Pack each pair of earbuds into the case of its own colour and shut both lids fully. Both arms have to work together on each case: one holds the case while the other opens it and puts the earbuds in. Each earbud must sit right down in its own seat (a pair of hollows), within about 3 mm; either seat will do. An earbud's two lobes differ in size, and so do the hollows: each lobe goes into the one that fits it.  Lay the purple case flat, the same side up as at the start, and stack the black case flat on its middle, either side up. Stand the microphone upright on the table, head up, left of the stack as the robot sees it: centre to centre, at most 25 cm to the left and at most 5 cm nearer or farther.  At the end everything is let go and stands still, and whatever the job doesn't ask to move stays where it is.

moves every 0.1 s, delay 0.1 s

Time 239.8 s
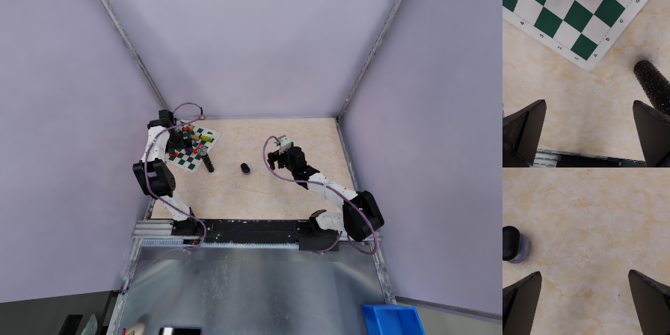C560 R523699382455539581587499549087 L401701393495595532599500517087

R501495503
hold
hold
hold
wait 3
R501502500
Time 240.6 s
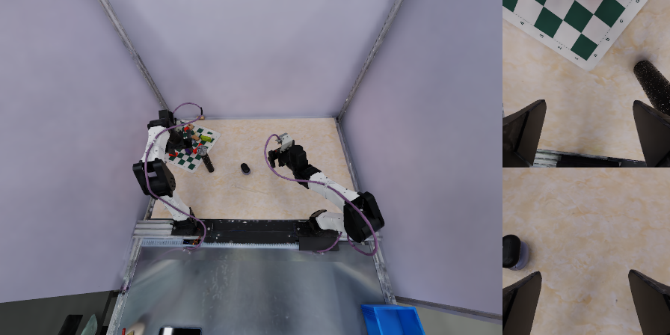C560 R524697383455536582588500548087 L401701393495595532599500517087

R501503500
R501504499
R501504499
R501504499
R501504499
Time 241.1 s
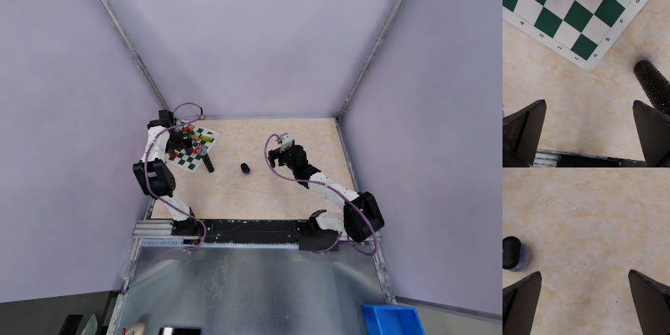C560 R524696383455536582588500548087 L401701393495595532599500517087

R501504499
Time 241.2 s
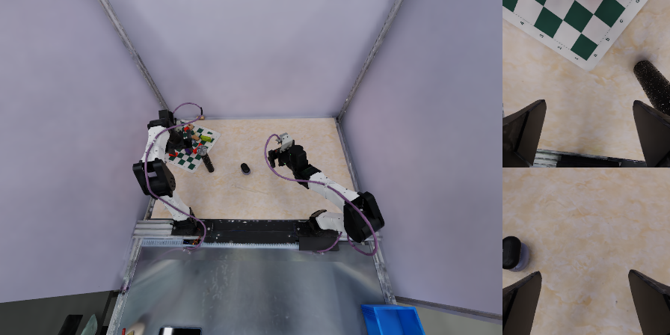C560 R524696383455536582588500548087 L401701393495595532599500517087

done
